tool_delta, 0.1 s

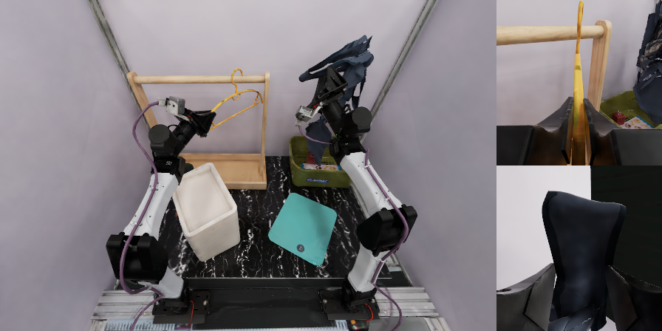R 240 248 627, -48 -59 65, 3 -75 -66, 56. L -133 354 582, 55 -39 74, 79 -6 -61, 11. Camera 869, -1 73 69, 100 1 0

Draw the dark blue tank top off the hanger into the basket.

R498472523496509503483 L514505500499504501489
